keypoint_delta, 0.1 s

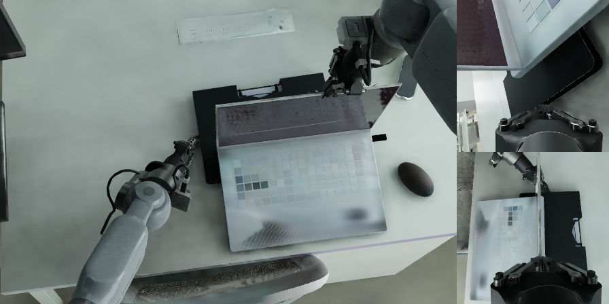R 182 954 503, -27 96 3, -14 -7 99, 5. L -72 1233 540, 35 55 76, -23 84 -50, 0. Camera 1247, 0 93 38, 100 0 0

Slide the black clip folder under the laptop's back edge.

R500500500499499504501500495 L509499508503500498504500498
